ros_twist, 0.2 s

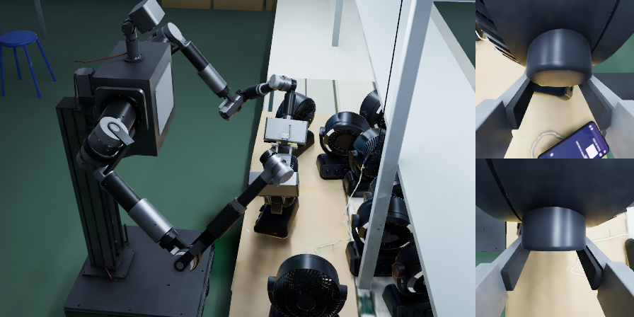R 490 -221 207, 9 46 -88, 100 -4 9, 37. L 501 -8 203, -6 -67 -74, -100 4 5, 36. Camera 501 -1561 1284, -8 82 -56, 99 10 0

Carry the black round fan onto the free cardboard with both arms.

right_twist: {linear: {x: -0.001, y: -0.054, z: 0.001}, angular: {x: -0.01, y: 0.00, z: 0.07}}
right_gripper: {position: 0.000}
left_twist: {linear: {x: -0.020, y: -0.056, z: -0.001}, angular: {x: -0.02, y: 0.03, z: 0.07}}
left_gripper: {position: 0.000}
